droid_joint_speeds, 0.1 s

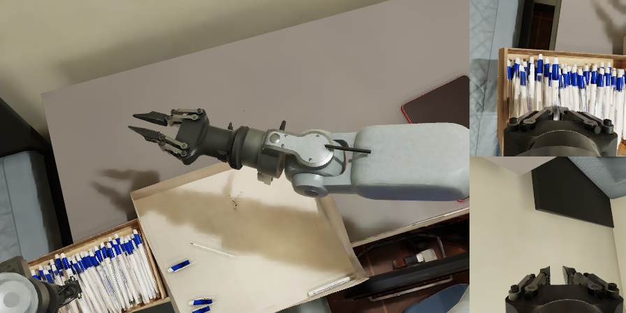R joints 13 32 -82 112 -106 -18 -8, 498 32 326, 57 80 -17, -80 59 9, 22. L joints 23 -18 47 -114 -124 30 -49, 298 256 66, 11 -13 -99, 9 -99 14, 9. Camera 152 -24 1248, 25 -8 -96, -32 -95 0

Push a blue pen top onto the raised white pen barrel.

[0.00, 0.00, 0.00, 0.00, 0.00, 0.00, 0.00, 0.75, -0.25, -0.01, 0.33, 0.04, 0.02, -0.09, 0.09, 1.00]
